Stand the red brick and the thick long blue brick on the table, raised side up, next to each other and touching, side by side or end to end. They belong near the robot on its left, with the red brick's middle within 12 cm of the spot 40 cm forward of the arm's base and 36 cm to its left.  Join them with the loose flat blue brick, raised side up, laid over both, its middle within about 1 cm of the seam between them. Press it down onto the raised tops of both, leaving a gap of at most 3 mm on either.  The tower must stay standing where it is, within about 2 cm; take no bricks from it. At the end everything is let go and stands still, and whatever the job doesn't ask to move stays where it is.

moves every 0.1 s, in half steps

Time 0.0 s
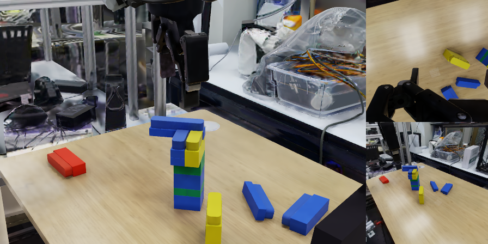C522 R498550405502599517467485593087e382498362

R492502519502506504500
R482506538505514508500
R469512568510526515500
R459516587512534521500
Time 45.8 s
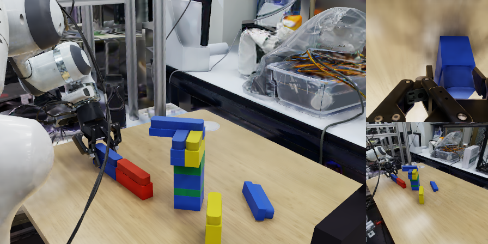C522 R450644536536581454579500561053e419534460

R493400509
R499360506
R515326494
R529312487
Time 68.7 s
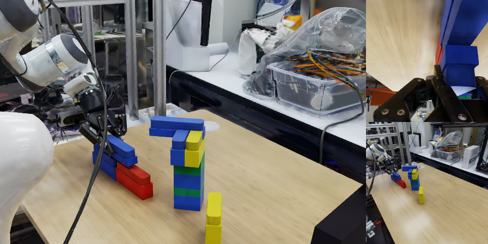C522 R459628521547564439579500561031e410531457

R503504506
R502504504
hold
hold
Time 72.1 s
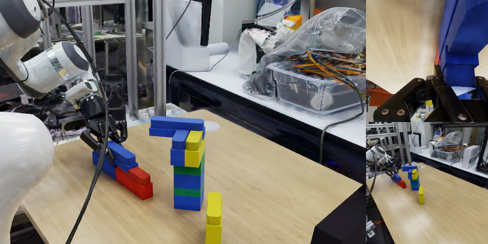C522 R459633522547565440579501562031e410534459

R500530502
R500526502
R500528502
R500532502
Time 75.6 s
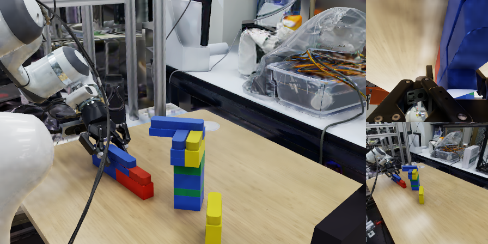C522 R459636522547564439579502562053e410537460

R486450520
R475408531
R470374537
R473368533
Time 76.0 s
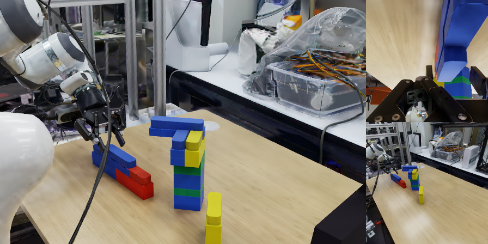C522 R455625527546564439579501561054e410536459

R481374526
R493416513
R502454502
R508482495496498496500
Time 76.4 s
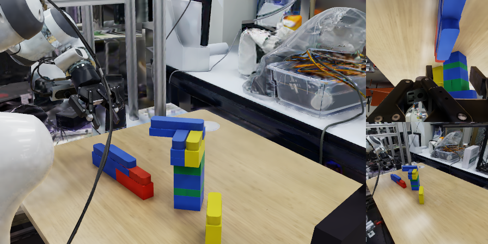C522 R453613531545566440579501561054e411534459

R509492493494498497500
R507494491494498497500
R507494491494498497500
R506496495496498496500
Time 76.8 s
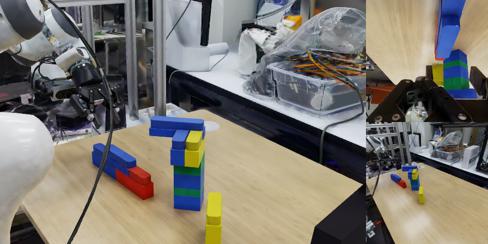C522 R453612530546565439579502561054e411534459

R504496498
hold
hold
hold
hold
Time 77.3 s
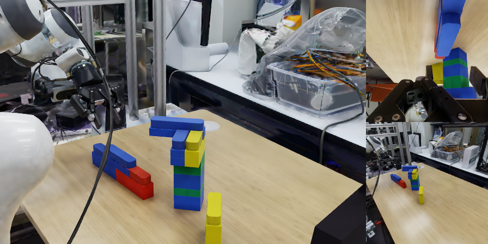C522 R454612529547564438579502562054e411535459

hold
hold
hold
hold
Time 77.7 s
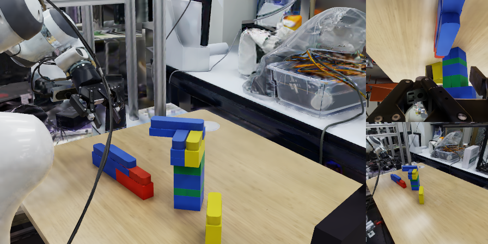C522 R454612530547563439579501562054e411535459

hold
hold
hold
hold
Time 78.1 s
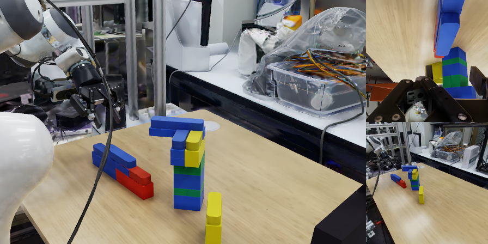C522 R454612530547563439579501562054e411535459

hold
hold
hold
hold
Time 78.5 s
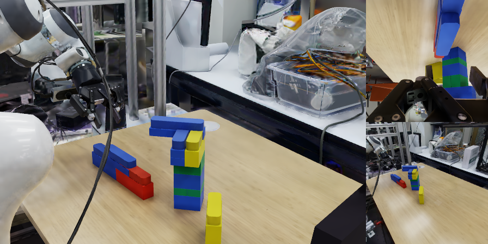C522 R454612530547563439579501562054e411535459

hold
hold
hold
hold
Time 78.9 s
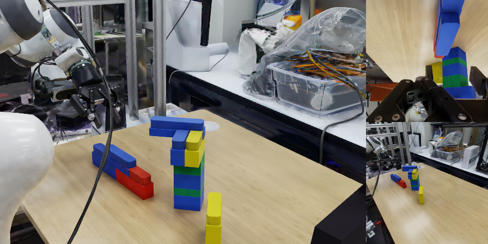C522 R454612530547563439579501562054e411535459

done
